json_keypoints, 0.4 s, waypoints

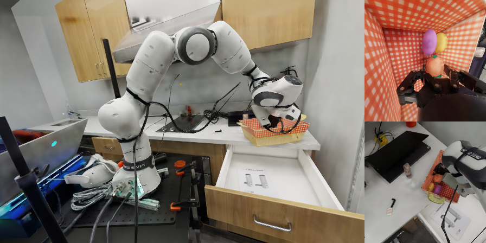R 635 286 228, -5 54 -84, -7 83 55, 63. Camera 268 -541 573, -11 96 -27, 99 8 -13
{"arm": {"points": [641.7, 220.8, 328.7, 638.4, 251.3, 205.5, 632.2, 320.8, 251.0]}}

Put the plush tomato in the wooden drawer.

{"arm": {"points": [640.6, 219.3, 330.2, 637.2, 248.5, 206.6, 630.8, 318.5, 251.4]}}
